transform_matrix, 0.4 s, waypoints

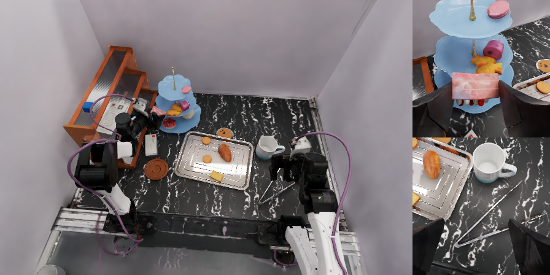R 215 -271 207, 82 18 -53, 22 -98 0, 91. L 449 257 179, 89 -46 -3, -46 -89 1, 63. Camera -198 8 973, 56 2 -83, 7 -100 2
right matrix: 0.521 0.220 0.825 0.215 0.120 -0.976 0.184 -0.271 0.845 0.003 -0.534 0.207; gripper: 0.091
left matrix: 0.032 -0.455 0.890 0.449 -0.004 -0.890 -0.455 0.257 0.999 0.011 -0.031 0.179; gripper: 0.063

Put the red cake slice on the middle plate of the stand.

right matrix: 0.521 0.221 0.824 0.215 0.121 -0.975 0.185 -0.271 0.845 0.003 -0.535 0.207
left matrix: 0.037 -0.447 0.894 0.496 -0.007 -0.894 -0.448 0.253 0.999 0.011 -0.036 0.173; gripper: 0.058
